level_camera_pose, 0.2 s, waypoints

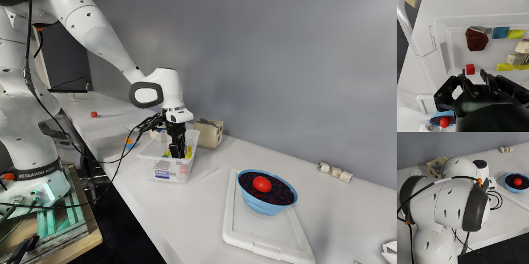R -58 307 553, 14 99 -1, 14 -1 99, 50. Camera 370, 1 32 95, 100 -5 0
R485577388514599499514499599050

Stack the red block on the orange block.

R487582388515599498511500599050
